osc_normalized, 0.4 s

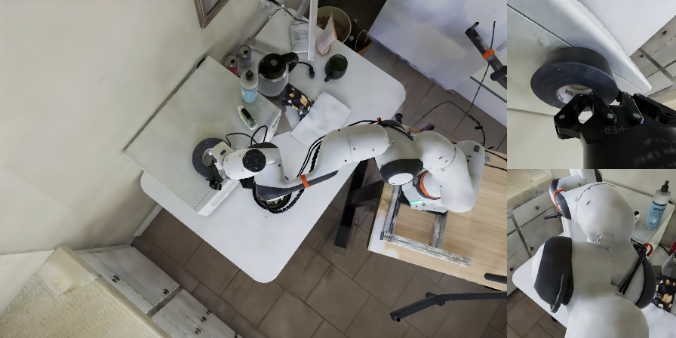R 852 259 341, 47 12 -88, -24 97 0, 44. Camera 644 405 1620, 5 -17 -99, -95 -32 1

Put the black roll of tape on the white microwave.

[0.003, 0.003, 0.000, 0.000, 0.000, 0.000, 0.89]
